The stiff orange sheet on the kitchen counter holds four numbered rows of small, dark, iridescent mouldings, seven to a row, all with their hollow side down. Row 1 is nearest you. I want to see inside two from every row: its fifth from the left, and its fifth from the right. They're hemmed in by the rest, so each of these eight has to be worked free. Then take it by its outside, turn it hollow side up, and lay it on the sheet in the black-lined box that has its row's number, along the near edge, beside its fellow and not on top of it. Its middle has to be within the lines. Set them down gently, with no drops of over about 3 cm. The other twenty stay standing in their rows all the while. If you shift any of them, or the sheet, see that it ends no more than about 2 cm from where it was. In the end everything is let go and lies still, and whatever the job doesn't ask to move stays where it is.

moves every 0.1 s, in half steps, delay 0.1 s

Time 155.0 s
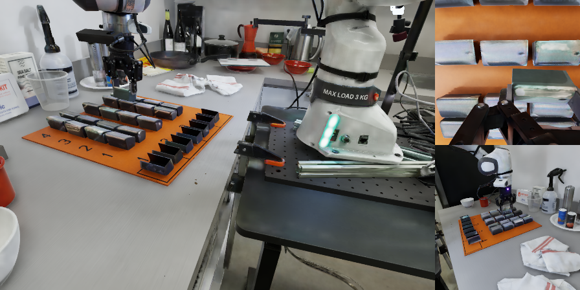C530 R432566440498600491409502541064e503435376

R597492492477496514490
R606494494474498515490
R593494491480498511490
R594492489477498512490
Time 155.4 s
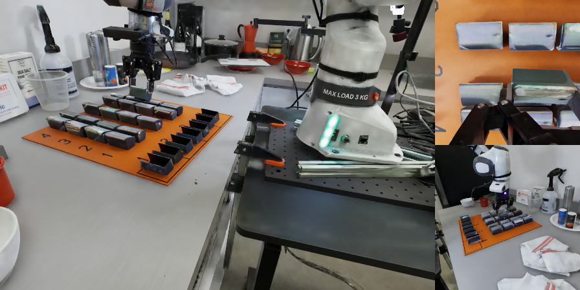C530 R444566443492598480409501541064e508429383

R597490486474498512490
R605492486471496512490
R590494485475498510490
R593494485474498512490
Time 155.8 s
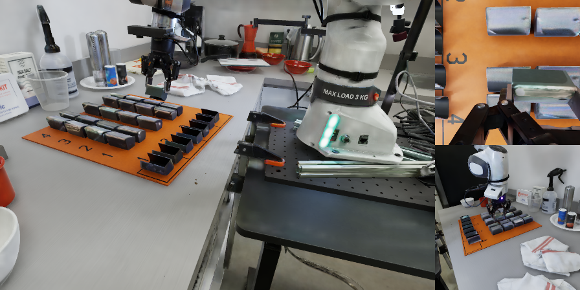C530 R456566446487594469408500540064e513425390

R592494482474498512490
R601494484473498513490
R585496484478498510490
R587494485475498510490
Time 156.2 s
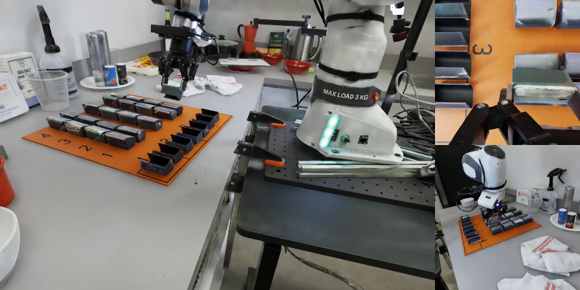C530 R468565448482589458408500540064e516424397

R591494484474498512490
R595496485471498512490
R604500490467498514490
R609502494464498514490
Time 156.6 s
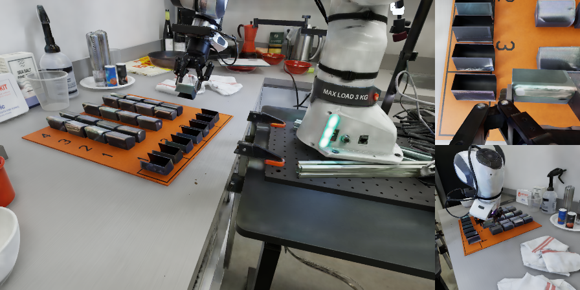C530 R479564449477582447408499539064e519424405

R590508494470498511490
R583530496468496509490
R579550494464494508490
R556550490472492505490
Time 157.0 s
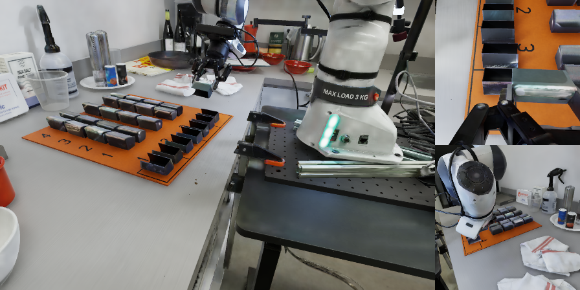C530 R492563451469569435409497541064e521427415

R553564491469492505490
R548570491465492507490
R533556489472494505490
R531558492476494503490
